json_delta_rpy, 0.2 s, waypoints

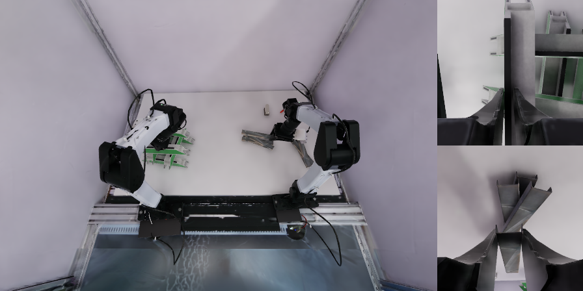R 318 -266 81, 5 7 -100, -95 31 -3, 25. L 255 303 170, 6 71 -70, 98 -16 -8, 7. Camera -145 29 852, 49 -1 -87, -7 -100 -3

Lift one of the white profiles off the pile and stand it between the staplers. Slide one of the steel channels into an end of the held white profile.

{"right": {"position": {"x": -8.9, "y": -0.3, "z": 1.2}, "rotation": {"roll": 0.1, "pitch": 2.2, "yaw": 0.0}, "grip": 0.00}, "left": {"position": {"x": 11.3, "y": 4.7, "z": 21.7}, "rotation": {"roll": 2.0, "pitch": -4.0, "yaw": -1.0}, "grip": 0.00}}
